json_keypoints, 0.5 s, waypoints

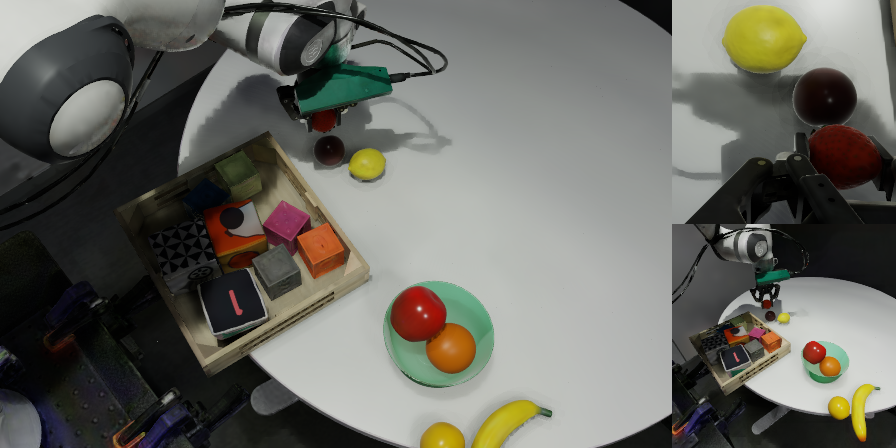R 662 108 72, -1 -2 -100, -91 42 0, 45. Camera 219 -434 986, 32 37 -87, 75 -66 0
{"arm": {"points": [663.0, 110.0, 192.3, 691.1, 94.4, 72.1, 632.1, 121.5, 72.4]}}

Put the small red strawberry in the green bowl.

{"arm": {"points": [643.3, 72.3, 238.5, 656.5, 67.7, 118.7, 634.7, 80.0, 118.4]}}
